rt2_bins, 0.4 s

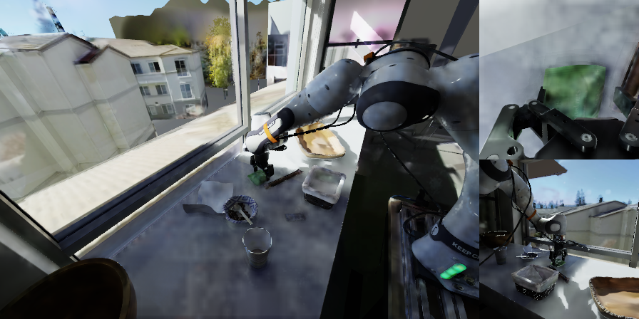R 666 -72 15, -3 1 -100, -95 31 3, 88. Camera 322 564 615, 50 -66 -56, -82 -57 -6

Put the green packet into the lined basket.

0 128 128 128 127 129 128 1
